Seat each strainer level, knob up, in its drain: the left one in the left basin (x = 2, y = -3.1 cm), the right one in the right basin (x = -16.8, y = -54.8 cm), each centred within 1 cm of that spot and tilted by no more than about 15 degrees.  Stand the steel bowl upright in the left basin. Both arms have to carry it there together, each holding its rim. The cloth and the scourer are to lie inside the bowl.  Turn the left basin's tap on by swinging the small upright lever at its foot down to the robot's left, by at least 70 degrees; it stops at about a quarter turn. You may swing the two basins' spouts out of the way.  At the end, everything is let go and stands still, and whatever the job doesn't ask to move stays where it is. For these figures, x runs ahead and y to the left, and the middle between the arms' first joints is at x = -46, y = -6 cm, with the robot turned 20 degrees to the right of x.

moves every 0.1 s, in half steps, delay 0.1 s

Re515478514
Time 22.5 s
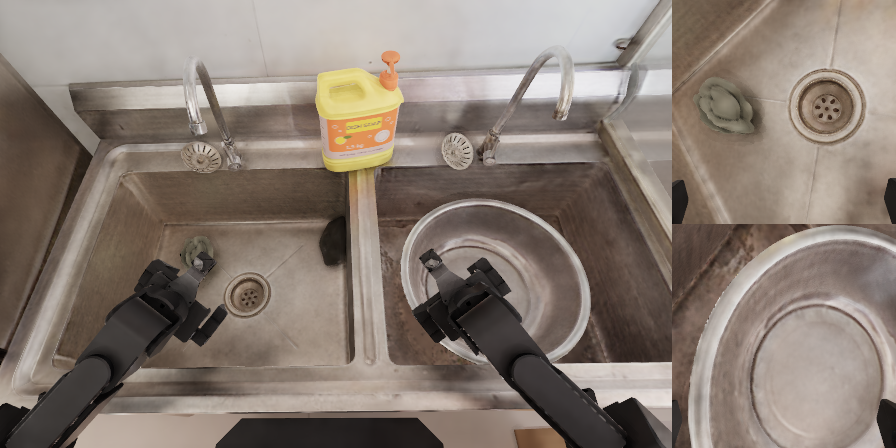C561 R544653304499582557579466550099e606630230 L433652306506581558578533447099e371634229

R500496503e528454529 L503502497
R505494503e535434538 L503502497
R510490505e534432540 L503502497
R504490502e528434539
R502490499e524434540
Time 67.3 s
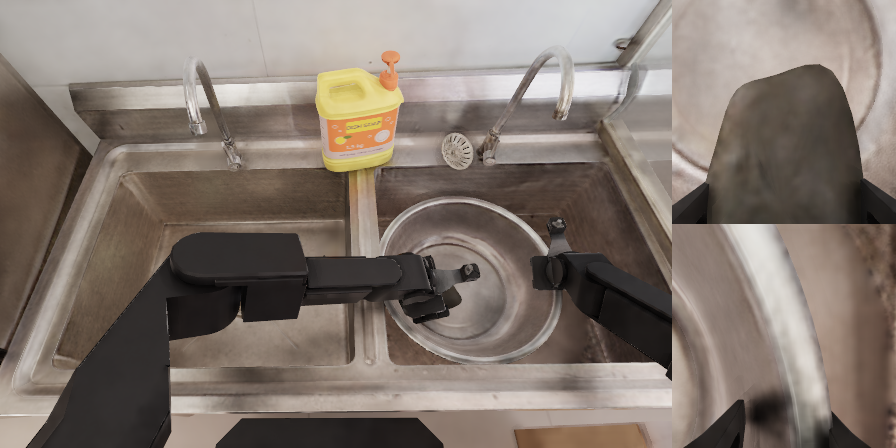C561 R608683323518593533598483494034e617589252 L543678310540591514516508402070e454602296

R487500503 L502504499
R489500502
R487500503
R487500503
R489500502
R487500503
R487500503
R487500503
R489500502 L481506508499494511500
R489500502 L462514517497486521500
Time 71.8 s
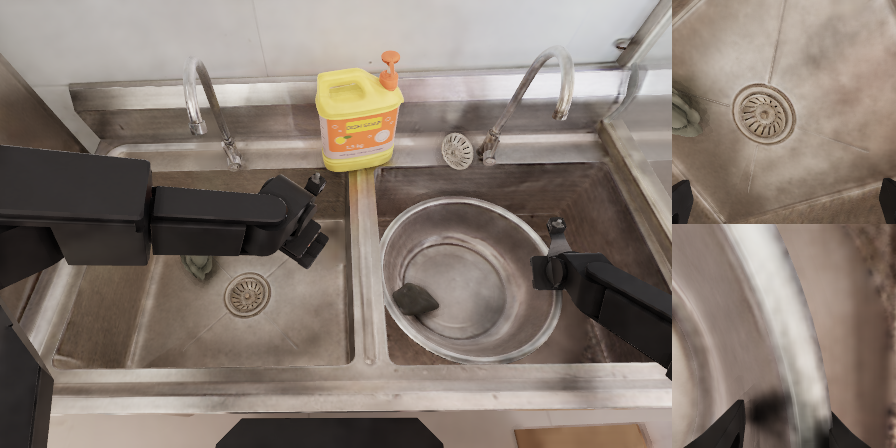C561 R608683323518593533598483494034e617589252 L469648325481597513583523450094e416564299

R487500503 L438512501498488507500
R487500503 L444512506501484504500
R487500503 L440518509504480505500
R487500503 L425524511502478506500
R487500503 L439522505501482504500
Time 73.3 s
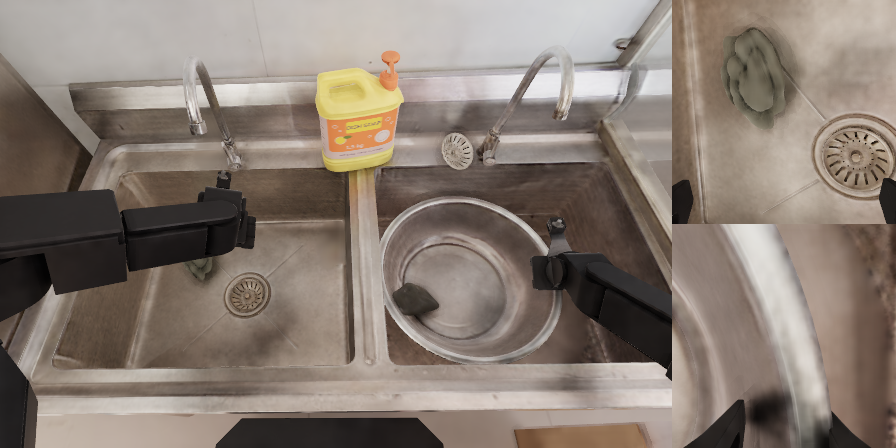C561 R608683323518593533598483494034e617589252 L431665336463592512593536507094e402580295

R487500503 L460540524514468504500
R487500503 L470532518508474501500
R487500503 L477540507506480500500
R487500503 L480532514510480502500
R487500503 L476536515510476502500
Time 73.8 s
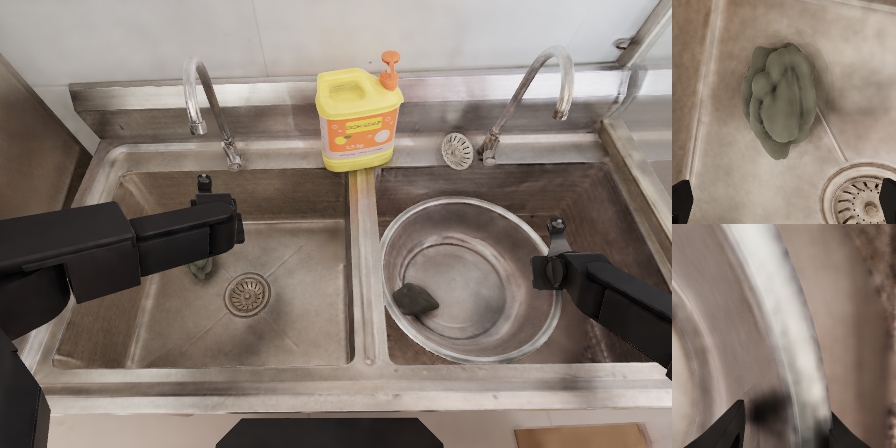C561 R608683323518593533598483494034e617589252 L422672341458590513588537529094e402588293

R487500503 L484528506504486502500
R487500503 L488522505503488500500
R487500503 L487516509506488500500
R487500503 L488522508504488499500
R487500503 L489522502503490500500
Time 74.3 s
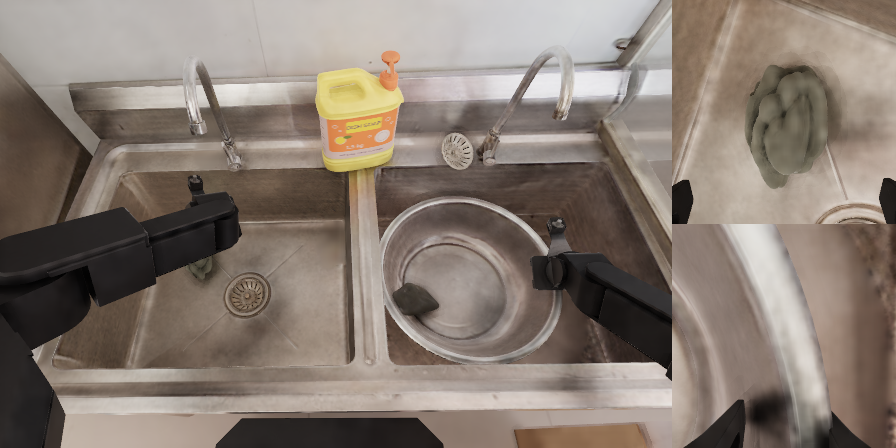C561 R608683323518593533598483494034e617589252 L418676344455588513583536542094e404594293

R487500503 L491518502503490500500
R487500503 L494516502503492500500
R487500503 L493516504503492500500
R487498503 L490518501503492500500
R487498503 L493514498
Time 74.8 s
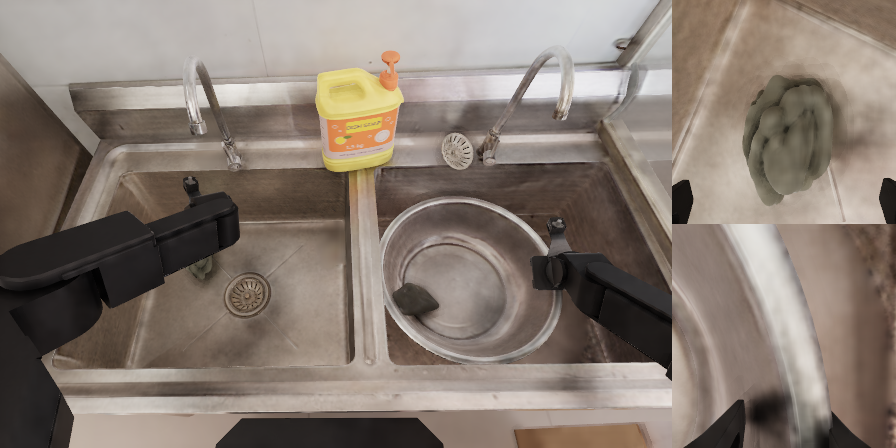C561 R608683323518593533598483494034e617589252 L415679346454588513580535549094e405598292

R487500503 L499510496
R487500503 L502506496
R487500503 L502506496
R487500503 L502506496
R487500503 L502506496
R487500503 L502506496
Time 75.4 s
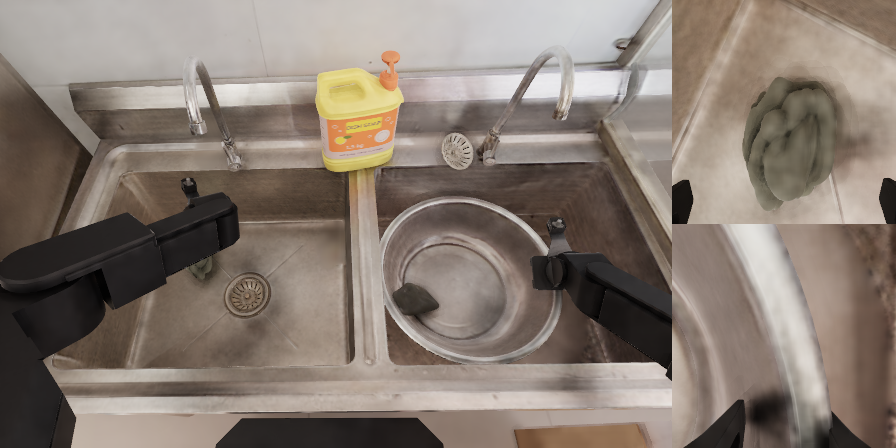C561 R608683323518593533598483494034e617589252 L415680346454588512579535550094e405599292

R487500503 L500504497
R487500503
R487500503
R487500503
R487500503 L490520503500488494500
R487500503 L477540507501476489500
R487500503 L469550503498474489494
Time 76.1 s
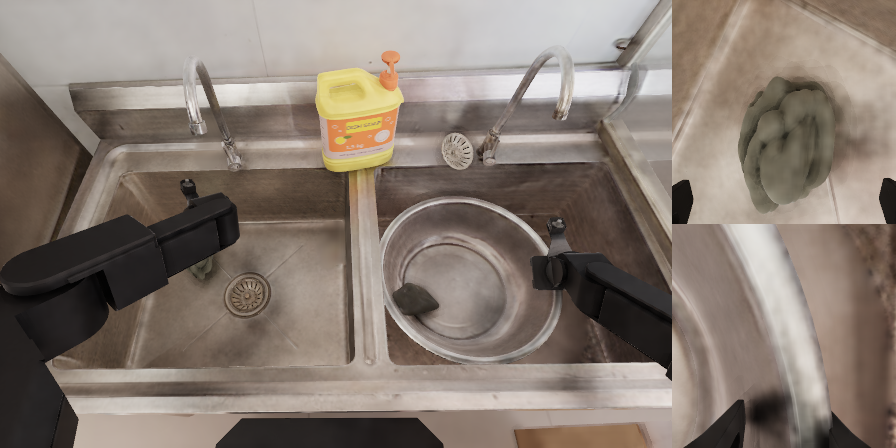C561 R608683323518593533598483494034e617589252 L414682346455589511578532554094e405601292

R487500503 L469544500498480494494
R487500503 L476532502499486496495
R487500503 L489518502499492496500
R487500503 L490516501
R487500503 L490518501
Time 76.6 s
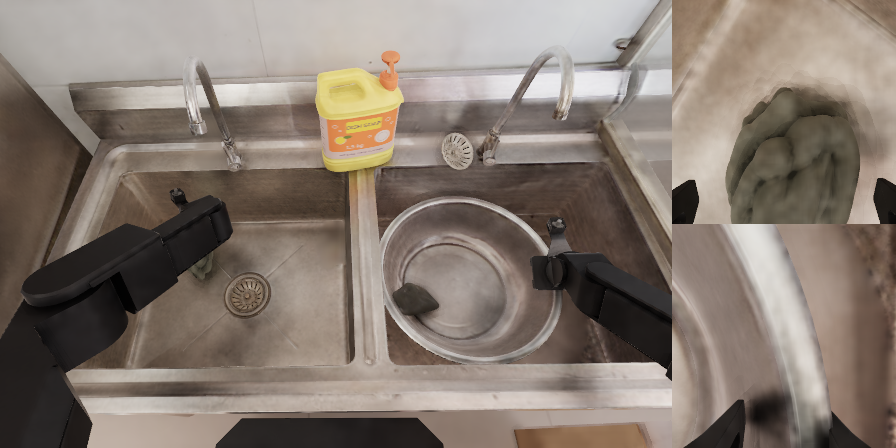C561 R608683323518593533598483494034e617589252 L409691347459591506573529562088e407607290

R487500503 L493520498
R487500503 L495518497
R487500503 L493516498
R487500503 L494514500
R487500503 L493514498
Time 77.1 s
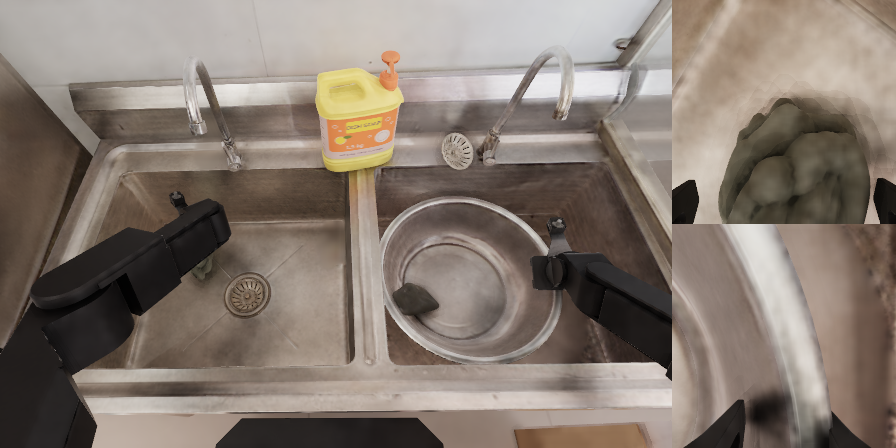C561 R608683323518593533598483494034e617589252 L407694347459591506573529562088e408609290

R487500503 L497510497
R487500503 L500506497
R487500503 L503502500500498497494
R487500503 L503502500500498497494
R487500503 L502502499499498498488
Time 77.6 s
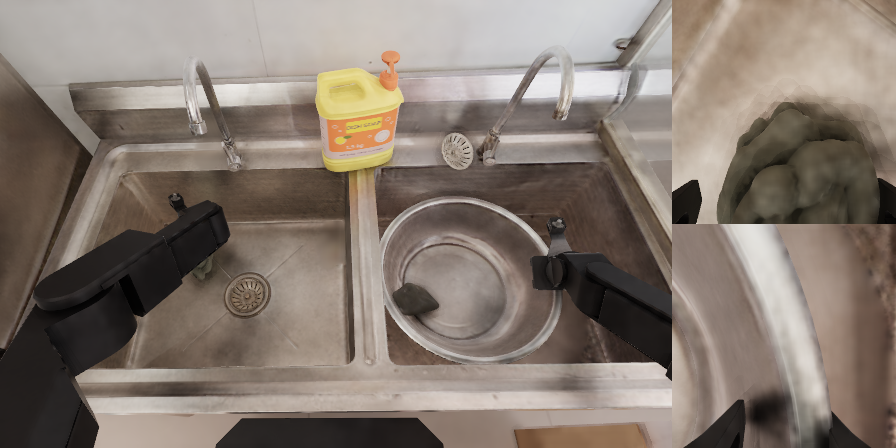C561 R608683323518593533598483494034e617589252 L406696347459591505572529563084e409610290

R487500503 L500502497500500500488
R487500503 L500502500500500500488
R487500503 L502502499499500498488
R487500503 L500500500500500500488
R487500503 L500500500500500500488
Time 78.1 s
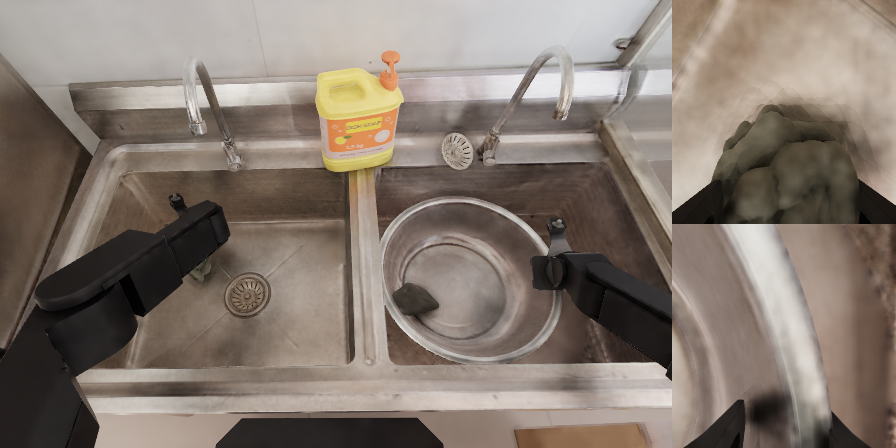C561 R608683323518593533598483494034e617589252 L406696347459591505572529563061e409610290

R487500503 L500500500500500500488
R487500503 L500500500500500500488
R487500503 L500500500500500500488
R487500503 L500500500500500500494
R487500503 L500500500500500500494
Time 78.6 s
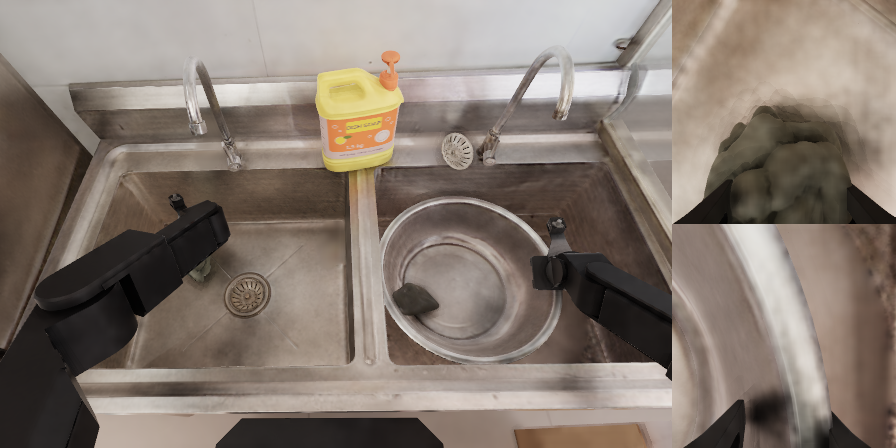C561 R608683323518593533598483494034e617589252 L407696347459591505572529563052e409610290

R487500503 L500500500500500500494
R487500503 L500500500500500500504
R487500503
R487500503
R487500503
R487500503
R487500503
R487500503
R487500503 L513456497500502500500
R487500503 L529412494499506498500
R487500503 L557390499502526493500
R487500503 L568386502505534490500
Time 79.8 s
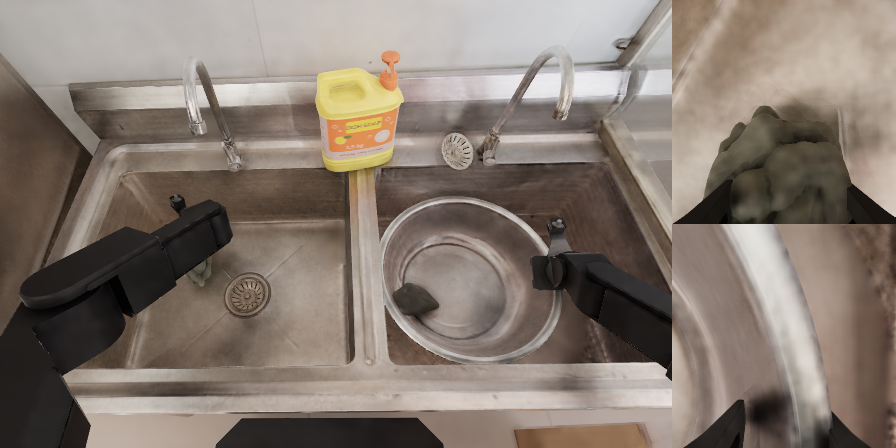C561 R608683323518593533598483494034e617589252 L410689344460592503573530561052e405606290

R487500503 L582414482501542489500
R487500503 L583436471498544489500
R487500503 L578440468497544490500
R487500503 L572432473499542490500
R487500503 L571428476501540492500
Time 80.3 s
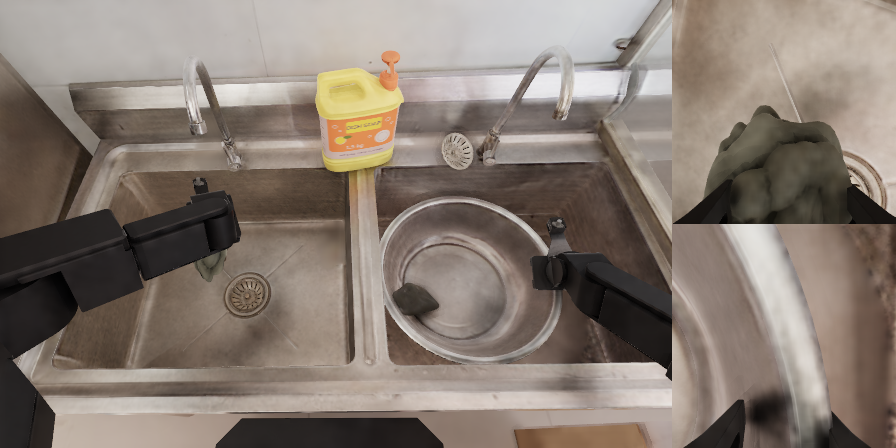C561 R608683323518593533598483494034e617589252 L428671339471595512591523535052e398592291

R487500503 L572432470499540490500
R487500503 L573436469499542490500
R487500503 L569434467499540490500
R487500503 L572436470499540490500
R487500503 L573438472499540490500
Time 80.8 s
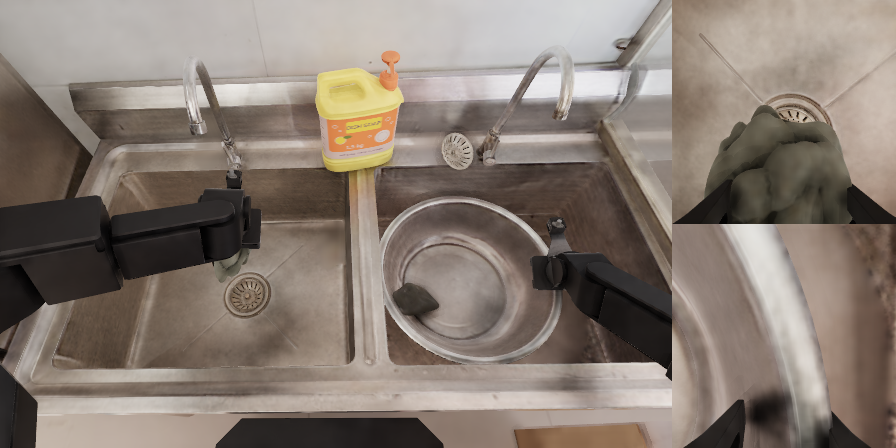C561 R608683323518593533598483494034e617589252 L447657332485597517599515502052e398581293

R487500503 L573448474499536493500
R487500503 L573454477500532494500
R487500503 L567464480500528494500
R487500503 L564468482503528495500
R487500503 L566468485503528495500
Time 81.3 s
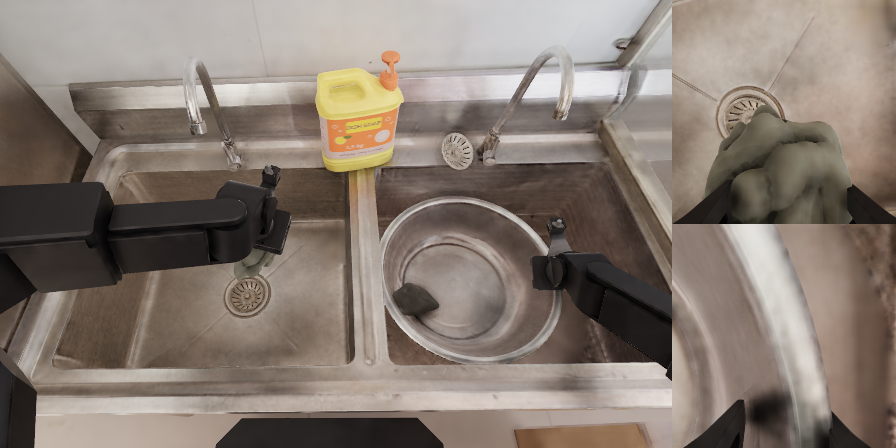C561 R608683323518593533598483494034e617589252 L463648327495598518597509476052e402574295

R487500503 L572466486503528495500
R487500503 L575468489505526496500
R487500503 L575472489505526496500
R487500503 L579474491506528495500
R487500503 L550478500505516496500
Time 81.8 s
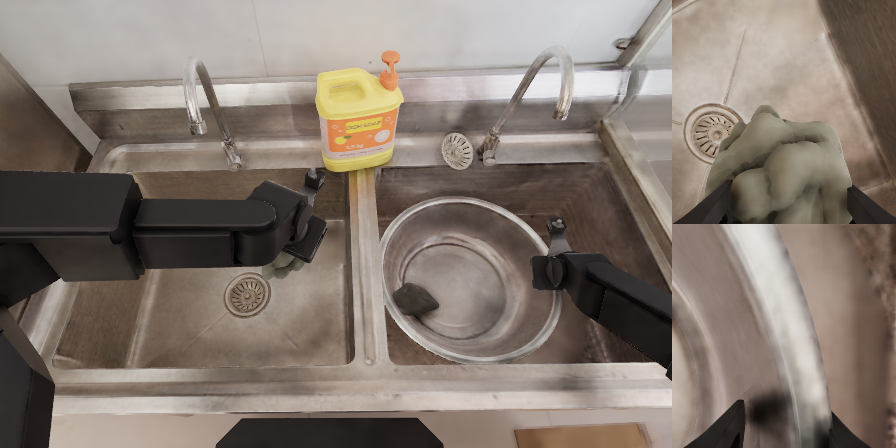C561 R608683323518593533598483494034e617589252 L480643322503598518589505455052e411571298

R487498503 L546478505507514496500
R487500503 L559478507507518496500
R487500503 L575474504509522495500
R487500503 L556478504507516496500
R487498503 L549480508507514496500
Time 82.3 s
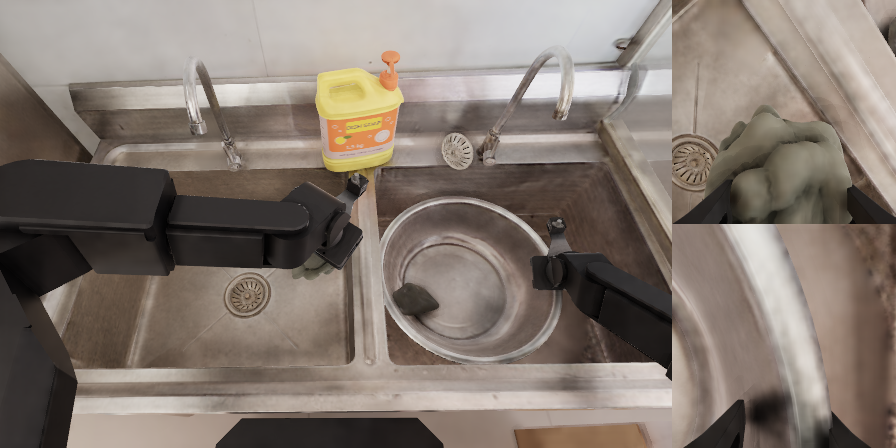C561 R608683323518593533598483494034e617589252 L495641319509598518580503440052e421571300

R487500503 L557478512507516496500
R487500503 L573476509509520495500
R487500503 L556476504509516495500
R487500503 L549478508507514496500
R487500503 L557478512507518496500
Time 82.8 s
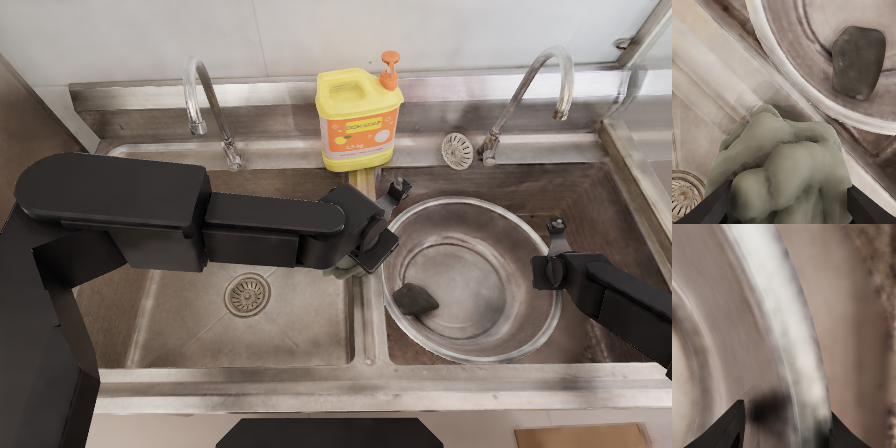C561 R608683323518593533598483494034e617589252 L509639318515597518570502429052e430570301

R487500503 L574476510509520495500
R487500503 L555478506507514496500
R487500503 L549486508507514496500
R487500503 L559492510509518495500
R487500503 L572496507509520492500e547514499
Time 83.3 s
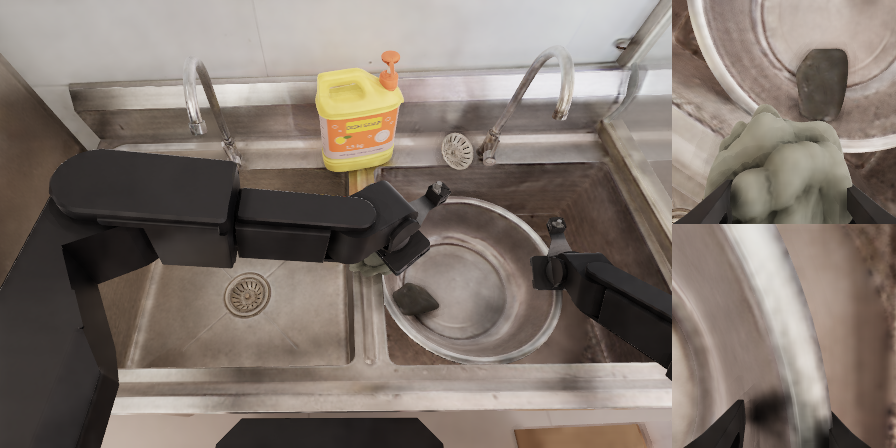C561 R608683323518593533598483494034e617589252 L522638317521596517558502418052e439570302

R487500503 L573516496506524492500e546528498
R487500503 L561536498502520490500
R487500503 L552548503503518492500
R487500503 L537558503506516492500
R487500503 L525566502506512492500
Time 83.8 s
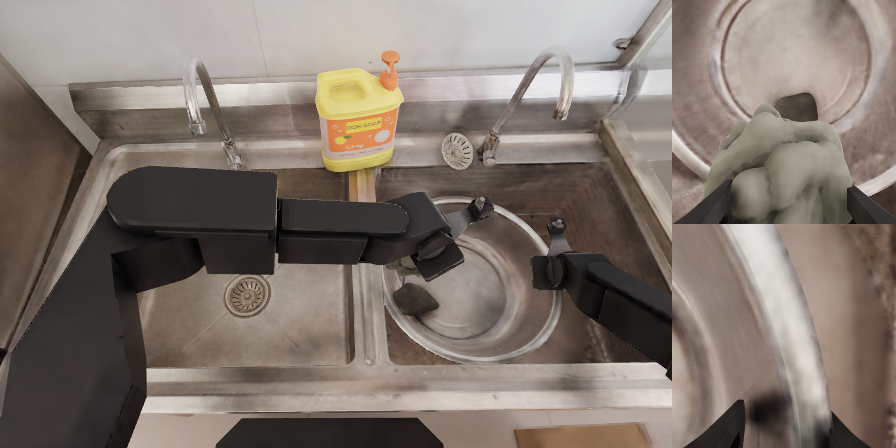C561 R608683323518593533598483494034e617589252 L539643316533593516540502408052e449576301

R487500503 L516576500502512493500
R487500503 L510550502500506497500
R487500503 L507548505503504497500
R487500503 L510556502505508493500e501552492
R487500503 L506570500503508495500e501562489
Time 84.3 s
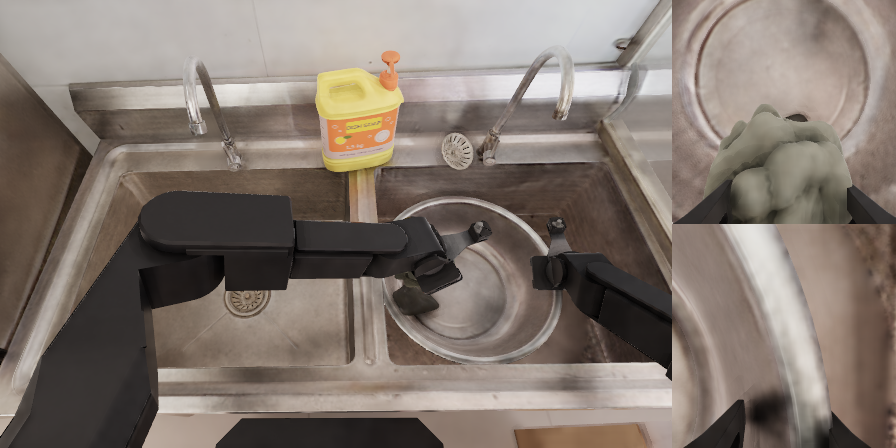C561 R608683323518593533598483494034e617589252 L543657315540590515531502405052e452586300

R487500503 L503558495498504494500
R487500503 L502538506502504496500
R487500503 L503528513505504496500
R487500503 L501534510503502497500
R487500503 L502536499502504499500
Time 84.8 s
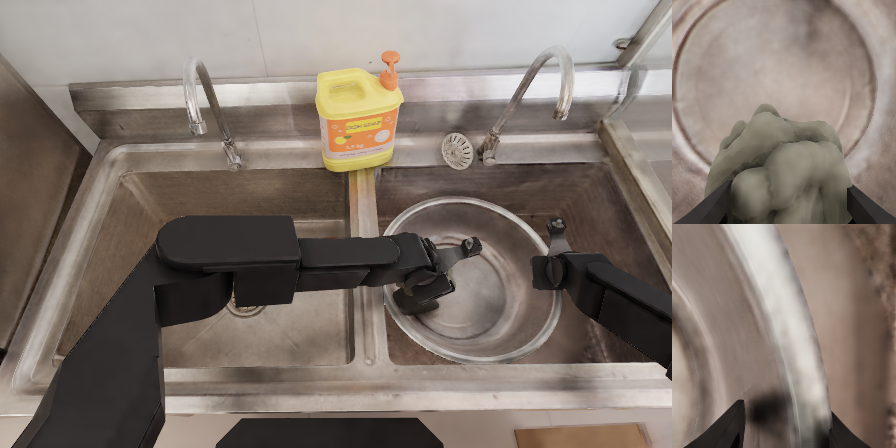C561 R608683323518593533598483494034e617589252 L545669314546588512526500403052e452595298

R487500503 L502528499
R487500503 L503518503504502499500
R487500503 L504514505e498520494
R487500503 L501516502502504499500e498524494
R487500503 L504516499
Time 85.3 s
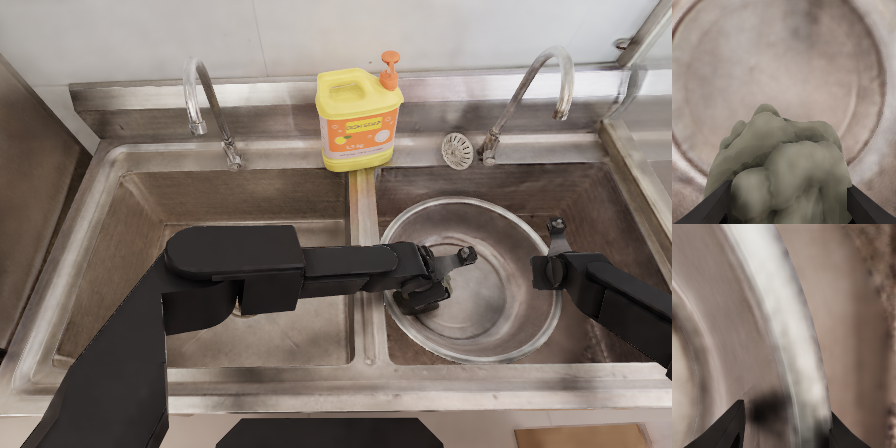C561 R608683323518593533598483494034e617589252 L545675313547588512523501403052e453600297

R487500503 L501512507503502497500
R487500503 L502506509
R487500503 L500504503
R487500503
R487500503
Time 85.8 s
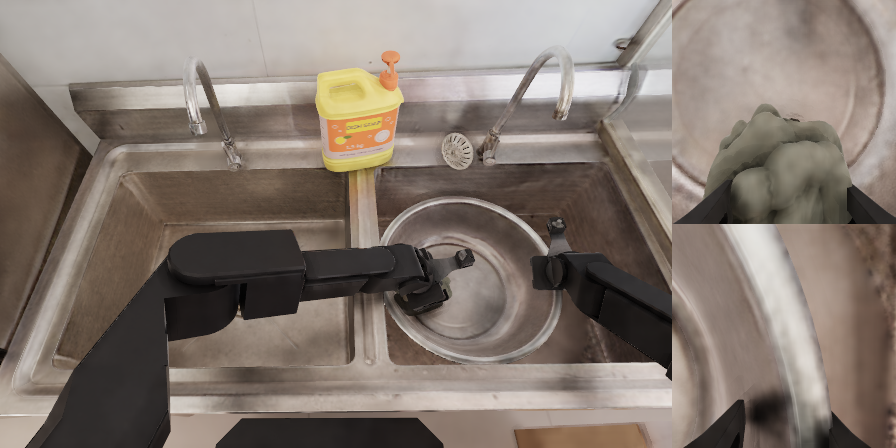C561 R608683323518593533598483494034e617589252 L545677314548587511523500403052e453602296

R487500503
R487500503
R487500503
R487500503
R487500503
R487500503
